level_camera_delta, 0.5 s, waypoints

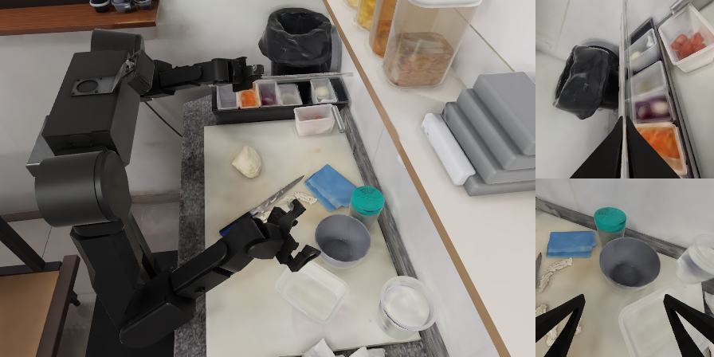R 88 771 461, 75 56 34, 47 -10 -88, 100. L -31 729 1055, 69 48 55, 6 71 -70, 4. Camera 922, 0 77 64, 100 0 0

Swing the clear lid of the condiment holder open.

R479493547482464516499 L495458554462498495496
